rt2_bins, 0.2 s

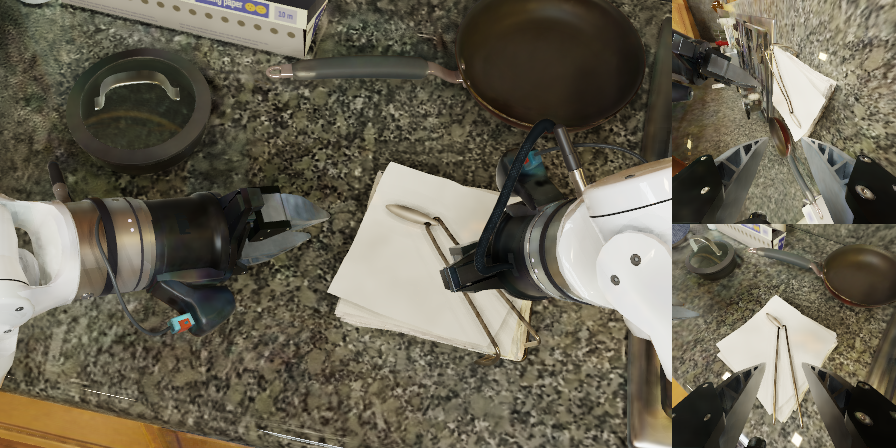R 543 -110 120, 42 30 -86, 51 -86 -5, 43. L 540 50 127, 47 -78 -42, -4 46 -89, 39. Camera 88 -44 920, 50 8 -86, 15 -99 0

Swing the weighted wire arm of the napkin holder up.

0 127 129 126 124 133 131 115 126 127 127 131 124 124 132
